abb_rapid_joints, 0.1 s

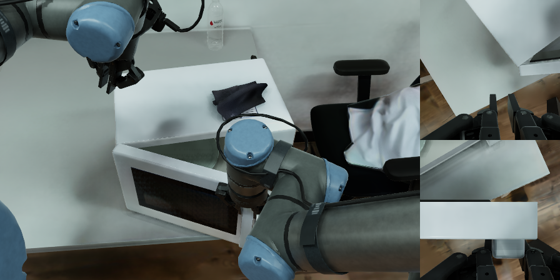R joints -33 -88 -137 -43 75 80, 367 -126 209, 23 -10 -97, -40 -92 1, 28. L joints -104 -95 -93 -74 111 20, 528 151 448, 21 31 -93, -52 -77 -38, 14. Camera -122 -3 961, 68 -5 -73, -8 -100 0
T_ROB_R: MoveAbsJ [-32.8,-87.6,-137.0,-43.2,75.4,79.6], vmax, fine, tool0;
T_ROB_R: g_MoveTo 28.1;
T_ROB_L: MoveAbsJ [-104.5,-95.0,-93.4,-73.6,110.9,20.2], vmax, fine, tool0;
T_ROB_L: g_MoveTo 14.4;

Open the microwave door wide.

T_ROB_R: MoveAbsJ [-23.9,-86.0,-136.7,-49.7,75.2,98.6], vmax, fine, tool0;
T_ROB_R: g_MoveTo 0.4;
T_ROB_L: g_MoveTo 14.2;
